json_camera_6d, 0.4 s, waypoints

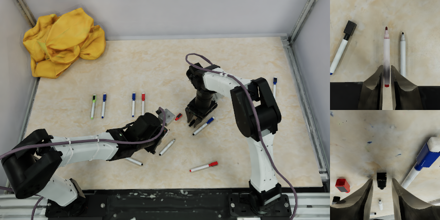R 112 45 1068, -2 55 83, 73 58 -37, 26. L -25 108 993, 49 -10 86, 73 59 -35, 8. Camera 975, -3 -48 -87
{"right": {"position": [0.112, 0.045, 1.068], "rotation": [0.687, -0.596, 0.416, 0.726, 0.581, -0.367], "gripper": 0.026}, "left": {"position": [-0.025, 0.108, 0.993], "rotation": [0.472, -0.804, -0.363, 0.731, 0.587, -0.349], "gripper": 0.008}}

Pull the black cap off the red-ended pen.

{"right": {"position": [0.111, 0.030, 1.042], "rotation": [0.685, -0.604, 0.407, 0.728, 0.581, -0.363], "gripper": 0.026}, "left": {"position": [-0.025, 0.109, 0.993], "rotation": [0.479, -0.804, -0.352, 0.728, 0.588, -0.352], "gripper": 0.000}}
